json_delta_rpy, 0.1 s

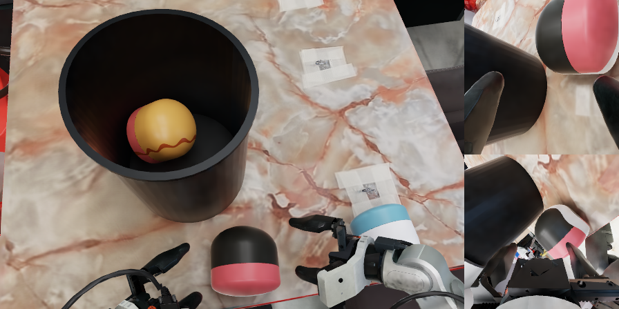R 199 -161 383, 50 69 -52, -72 0 -69, 73. L 202 9 382, 48 -73 -48, -72 -1 -70, 73. Camera 64 -22 1044, 42 -11 -90, -24 -97 0

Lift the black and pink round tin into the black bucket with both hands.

{"left": {"position": {"x": 0.8, "y": 0.2, "z": -1.7}, "rotation": {"roll": -0.1, "pitch": 0.0, "yaw": -0.2}}}
